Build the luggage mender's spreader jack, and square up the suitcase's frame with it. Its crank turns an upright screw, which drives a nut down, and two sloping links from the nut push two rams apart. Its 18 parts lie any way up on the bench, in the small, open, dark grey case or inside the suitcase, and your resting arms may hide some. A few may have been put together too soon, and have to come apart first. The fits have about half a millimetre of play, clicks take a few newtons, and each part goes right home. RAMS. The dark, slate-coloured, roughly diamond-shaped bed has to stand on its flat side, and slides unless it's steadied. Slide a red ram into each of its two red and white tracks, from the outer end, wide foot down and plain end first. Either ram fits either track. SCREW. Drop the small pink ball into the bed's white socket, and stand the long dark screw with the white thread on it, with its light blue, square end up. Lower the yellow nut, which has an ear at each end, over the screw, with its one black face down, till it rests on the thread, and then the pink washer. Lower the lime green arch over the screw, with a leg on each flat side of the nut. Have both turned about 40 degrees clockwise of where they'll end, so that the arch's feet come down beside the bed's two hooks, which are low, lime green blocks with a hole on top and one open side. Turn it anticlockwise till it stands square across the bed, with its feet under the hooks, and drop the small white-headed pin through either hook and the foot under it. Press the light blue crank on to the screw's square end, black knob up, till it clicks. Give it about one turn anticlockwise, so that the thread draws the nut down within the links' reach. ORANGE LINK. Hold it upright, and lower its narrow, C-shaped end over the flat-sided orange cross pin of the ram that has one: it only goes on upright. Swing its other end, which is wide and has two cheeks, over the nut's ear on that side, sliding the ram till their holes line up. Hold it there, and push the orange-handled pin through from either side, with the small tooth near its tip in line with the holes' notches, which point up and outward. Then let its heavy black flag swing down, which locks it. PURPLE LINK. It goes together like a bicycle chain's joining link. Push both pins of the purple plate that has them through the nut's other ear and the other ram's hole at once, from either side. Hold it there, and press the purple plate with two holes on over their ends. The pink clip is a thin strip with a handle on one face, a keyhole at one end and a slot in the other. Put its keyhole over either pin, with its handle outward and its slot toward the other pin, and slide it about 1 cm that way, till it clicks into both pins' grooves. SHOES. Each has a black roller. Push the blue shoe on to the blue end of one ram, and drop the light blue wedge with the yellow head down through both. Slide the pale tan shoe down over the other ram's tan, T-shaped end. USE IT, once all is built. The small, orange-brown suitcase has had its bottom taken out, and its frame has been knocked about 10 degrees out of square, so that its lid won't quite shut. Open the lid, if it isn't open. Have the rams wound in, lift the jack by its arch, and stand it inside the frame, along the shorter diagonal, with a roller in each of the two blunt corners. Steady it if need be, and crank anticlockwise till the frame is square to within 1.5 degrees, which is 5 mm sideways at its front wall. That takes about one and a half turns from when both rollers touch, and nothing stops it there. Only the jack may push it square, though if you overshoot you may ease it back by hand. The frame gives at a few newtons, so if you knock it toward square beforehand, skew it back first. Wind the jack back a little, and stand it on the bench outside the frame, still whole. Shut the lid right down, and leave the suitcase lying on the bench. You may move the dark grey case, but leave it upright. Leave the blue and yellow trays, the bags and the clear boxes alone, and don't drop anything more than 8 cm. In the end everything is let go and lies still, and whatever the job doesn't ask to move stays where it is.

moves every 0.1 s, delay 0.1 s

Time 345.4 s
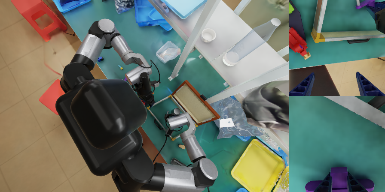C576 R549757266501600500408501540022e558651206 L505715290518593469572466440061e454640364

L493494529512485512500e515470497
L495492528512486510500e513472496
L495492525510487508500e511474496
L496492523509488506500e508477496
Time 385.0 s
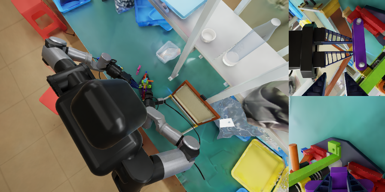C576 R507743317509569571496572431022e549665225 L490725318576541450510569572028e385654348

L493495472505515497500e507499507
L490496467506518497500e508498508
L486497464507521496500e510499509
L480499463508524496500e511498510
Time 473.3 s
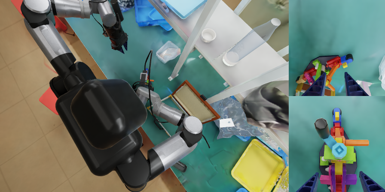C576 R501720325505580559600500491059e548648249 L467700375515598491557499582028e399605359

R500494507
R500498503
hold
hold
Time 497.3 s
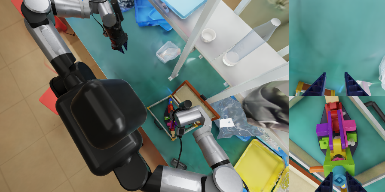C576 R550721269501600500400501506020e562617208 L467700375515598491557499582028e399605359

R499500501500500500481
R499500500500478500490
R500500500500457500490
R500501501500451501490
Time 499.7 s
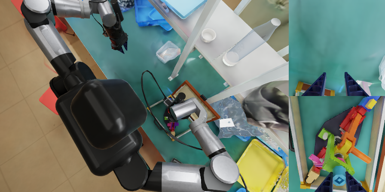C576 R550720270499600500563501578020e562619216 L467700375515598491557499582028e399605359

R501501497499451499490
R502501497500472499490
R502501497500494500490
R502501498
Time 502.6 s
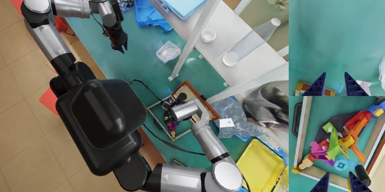C576 R550714269499600499570501571030e562616214 L467700375515598491557499582028e399605359

R500500501500551500500
R501500501500552500500
R500500500500551500500
R501500501500551500500
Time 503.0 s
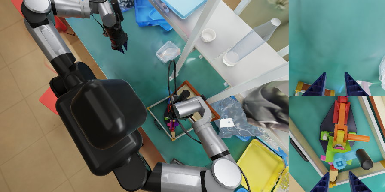C576 R550714269499600500600501501030e562617215 L467700375515598491557499582028e399605359

R501500501500551500500
R501500501500552500500
R501500501500552500500
R502500500500552500500
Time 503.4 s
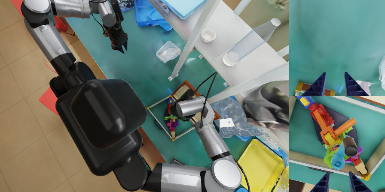C576 R550714269499600500572501430030e562617214 L467700375515598491557499582028e399605359

R502500500501552500500
R501500500501551500500
R500500500500551500500
R500500500500551500500
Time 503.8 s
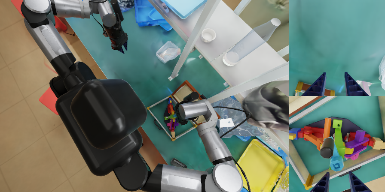C576 R550714269500600501501501400030e562617211 L467700375515598491557499582028e399605359

R500501499500551500500
R500501498500551500500
R500501498500551500500
R500501498500551500500
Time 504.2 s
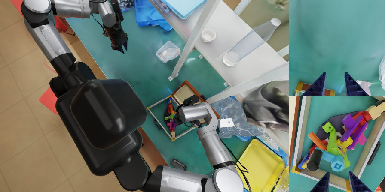C576 R550714269501600501430501428030e562616208 L467700375515598491557499582028e399605359

R500501499500551500500
R500500499500550500500
R500500499500550500500
R500500499500551500500
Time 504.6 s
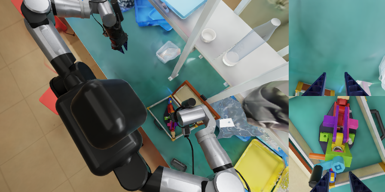C576 R550714269501600500400501498030e561615206 L467700375515598491557499582028e399605359

R500500499500529500500
R500500499500506500500
hold
hold
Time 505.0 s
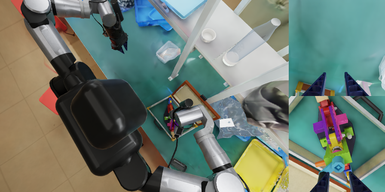C576 R550714269501600500403500523030e561615206 L467700375515598491557499582028e399605359

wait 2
R501503499
R501505500
R500506500
R499506501
R499506500
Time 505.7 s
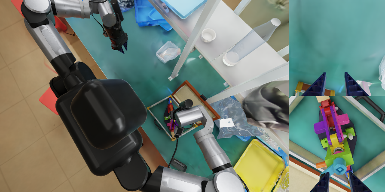C576 R550716269501600500403501523030e562616206 L467700375515598491557499582028e399605359

R499505501
R500504501
R500504501
R500505500
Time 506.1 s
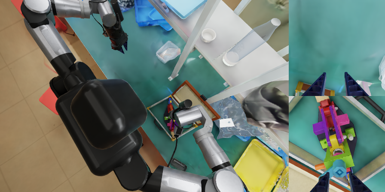C576 R550718270501600500403501523030e562617207 L467700375515598491557499582028e399605359

R499505500
R499505500
R499504501500500499500
R499504501
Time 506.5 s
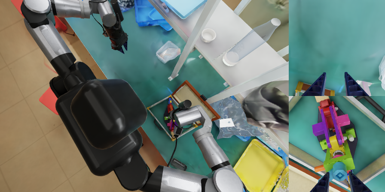C576 R550719270502600500403502524030e562618207 L467700375515598491557499582028e399605359

R498505500
R499505500
R499504500
R500502501500500501470
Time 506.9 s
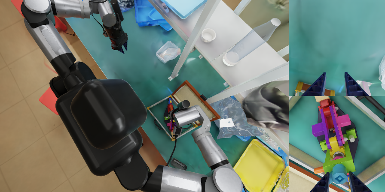C576 R550721270502600500403502523030e562618208 L467700375515598491557499582028e399605359

R499501501499500501470
R499501501500500500481
R500501500500500500481
R499501499500500500481
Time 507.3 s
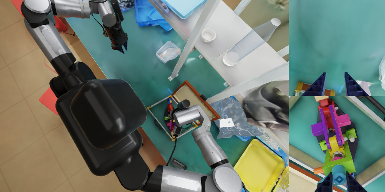C576 R550721270502600500403501523020e562619208 L467700375515598491557499582028e399605359

R500500500500477500490
R500500500500454500490
R500501500500448500490
R500501500500448500490
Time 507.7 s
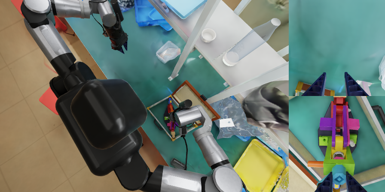C576 R550721270502600501405502469020e562619208 L467700375515598491557499582028e399605359

R500501500499448500490
R499501500499447500490
R499501500499447500490
R499501499499448500490
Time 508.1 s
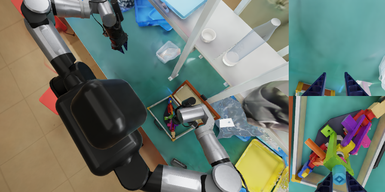C576 R550721270501600502456502410020e562619210 L467700375515598491557499582028e399605359

R499501499499448500490
R499501500499447500490
R499501500499447500490
R499501499499448500490
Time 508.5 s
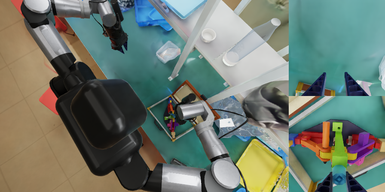C576 R550721270500600502534501406020e562620214 L467700375515598491557499582028e399605359

R499501499499448500490
R499501499499447500490
R499501499499447500490
R499501499499447500490
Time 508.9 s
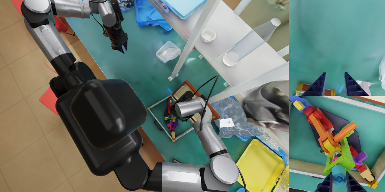C576 R551721270499600501591501458020e562621216 L467700375515598491557499582028e399605359

R499501498499447500490
R500501498499447500490
R500501498499446500490
R500501498500447499490
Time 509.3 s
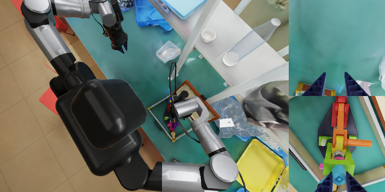C576 R550721270499600500593501537020e562621217 L467700375515598491557499582028e399605359

R500501498500448499490
R500501498499447500490
R501501499499447500490
R501501499500447500490
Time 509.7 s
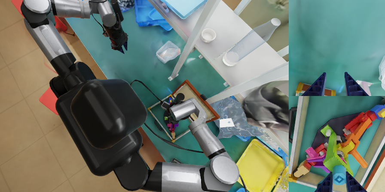C576 R550721270499600499538502592020e562620215 L467700375515598491557499582028e399605359

R501501498500471499490
R501501499500494499490
hold
hold
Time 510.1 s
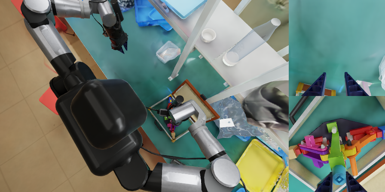C576 R550721270500600499514501599020e562619214 L467700375515598491557499582028e399605359

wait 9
R501501499500500500514
R501501499500500500511
R501501499500500500509
hold
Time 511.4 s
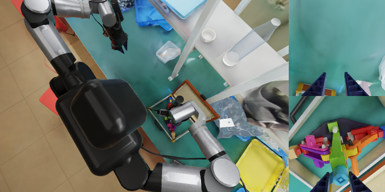C576 R550721270500600499514501599030e562619214 L467700375515598491557499582028e399605359

hold
hold
R500493501
R500487501
R500484501
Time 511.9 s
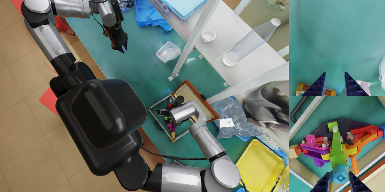C576 R550719270500600499514501599030e562618213 L467700375515598491557499582028e399605359

R500485500
R500489500
R499494501500522500500
R499498500500544500500
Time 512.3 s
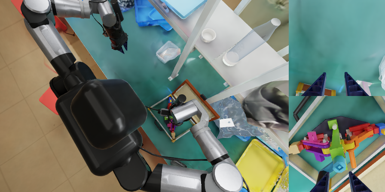C576 R550715269500600499528501596030e562616213 L467700375515598491557499582028e399605359

R499499501500551500500
R500499501500552500500
R499500501500551500500
R499500501500551500500
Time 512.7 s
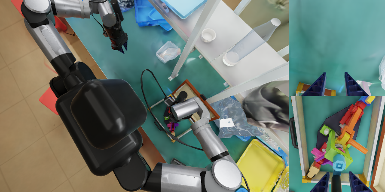C576 R551714270500600500587500549030e562617215 L467700375515598491557499582028e399605359

R499500500500552500500
R500500501500552500500
R499500500500551501500
R499500500500551501500
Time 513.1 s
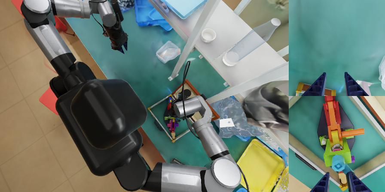C576 R550715269499600500596501473030e562618215 L467700375515598491557499582028e399605359

R500500501500552500500
R500499501500552500500
R500499501500552500500
R500500500500552500500
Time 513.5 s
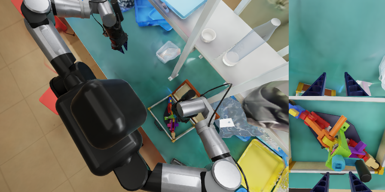C576 R550714269500600500549500413030e562618213 L467700375515598491557499582029e399605359

R499500500501551500500
R499500500501551500500
R499500499500551500500
R499500499500551501500
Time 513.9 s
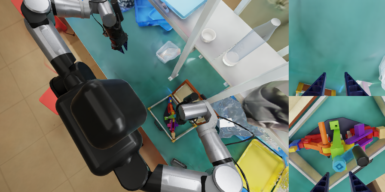C576 R550714270501600501473501404030e562617210 L467700375515598491557499582028e399605359

R499501499500551501500
R499501498500552500500
R498501498500551500500e499493496
R498500499500551500500e499493498
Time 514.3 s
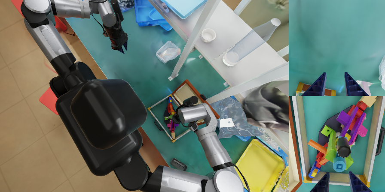C576 R550715270501600501413501452030e562616207 L467700375515598491557499582028e399605359

R500500499500551500500
R499500499500551500500
R499500499500528500500
R498500499500505500500
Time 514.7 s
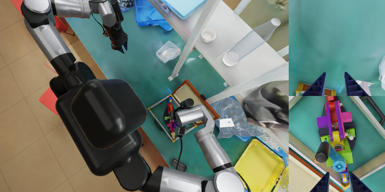C576 R550714270501600500401501514030e561615207 L467700375515598491557499582028e399605359

hold
hold
hold
R500503499
R500505500
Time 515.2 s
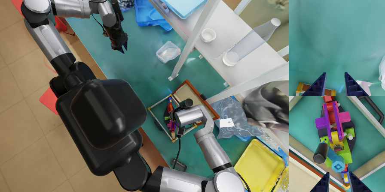C576 R550715270502600500401501513030e561615207 L467700375515598491557499582029e399605359

R499506500
R498505500
R499505500
R499505500
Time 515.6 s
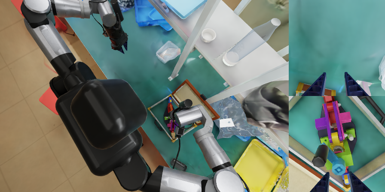C576 R550717270502600500401501513030e562616207 L467700375515598491557499582029e399605359

R499504500
R499504500
R499504501
R499505500
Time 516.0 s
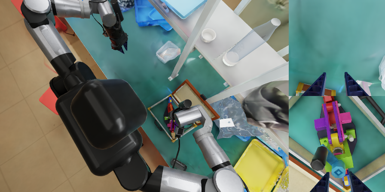C576 R550718270501600500401501513030e562617207 L467700375515598491557499582029e399605359

R499505500
R499505500
R499504501
R499504500499501500500
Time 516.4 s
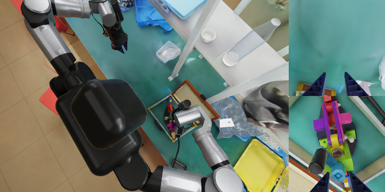C576 R550720270501600500401501513030e562618208 L467700375515598491557499582029e399605359

R499504500
R499503500
R499502500500500500470
R499501500500500500470
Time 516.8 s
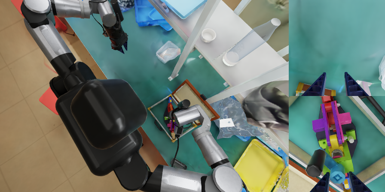C576 R550721270502600500401502513020e562618209 L467700375515598491557499582029e399605359

R499501499500500501481
R498501499500500501481
R498501499500501501481
R499501499499478500490
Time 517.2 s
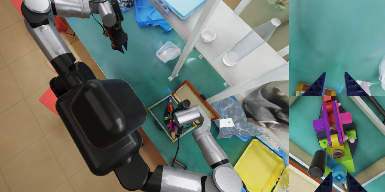C576 R550721270502600500401502514020e562618209 L467700375515598491557499582029e399605359

R499501500499455500490
R499501500500448501490
R499501499500448501490
R499501500500448500490
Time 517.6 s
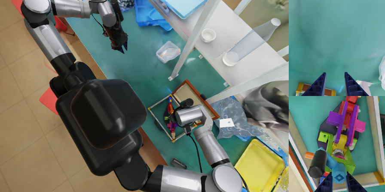C576 R550721270501600501417502444020e562618210 L467700375515598491557499582029e399605359

R499501500499448500490
R500501500499449500490
R500501500500449501490
R500501500500448501490
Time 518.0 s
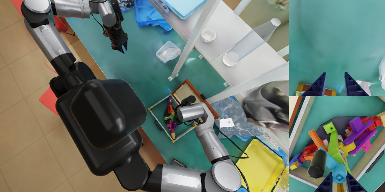C576 R550721270500600501481501402020e562619212 L467700375515598491557499582029e399605359

R499501500500448500490
R499501500500448500490
R499501500500448500490
R499501500499448500490
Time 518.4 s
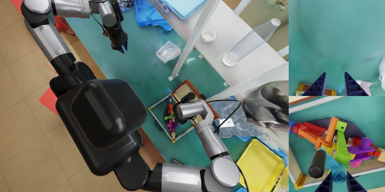C576 R550721270499600501556501417020e562620215 L467700375515598491557499582029e399605359

R499501500499448500490
R499501500500448500490
R499501500500447500490
R499501500500447500490
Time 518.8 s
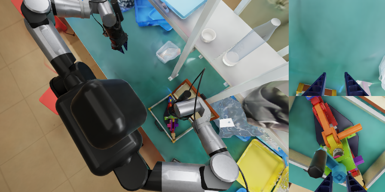C576 R550721270499600500598501481020e562620217 L467700375515598491557499582029e399605359

R499501500500448500490
R499501500500448500490
R499501499500447500490
R499501499500448500490
